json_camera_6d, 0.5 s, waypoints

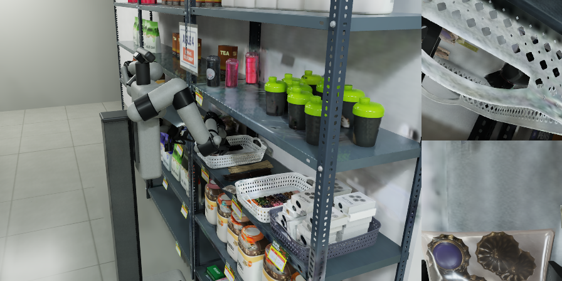R 21 79 2034, -24 81 53, 92 1 39, 57. L -114 5 2022, 73 50 46, -59 14 79, 89. Camera 815, 0 -94 -34
{"right": {"position": [0.021, 0.079, 2.034], "rotation": [-0.315, -0.584, 0.748, 0.919, 0.009, 0.394], "gripper": 0.057}, "left": {"position": [-0.114, 0.005, 2.022], "rotation": [-0.334, 0.852, -0.404, -0.593, 0.143, 0.793], "gripper": 0.089}}

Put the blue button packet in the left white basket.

{"right": {"position": [0.021, 0.085, 2.040], "rotation": [-0.327, -0.585, 0.742, 0.916, -0.003, 0.401], "gripper": 0.069}, "left": {"position": [-0.114, 0.005, 2.022], "rotation": [-0.334, 0.852, -0.404, -0.593, 0.143, 0.793], "gripper": 0.089}}
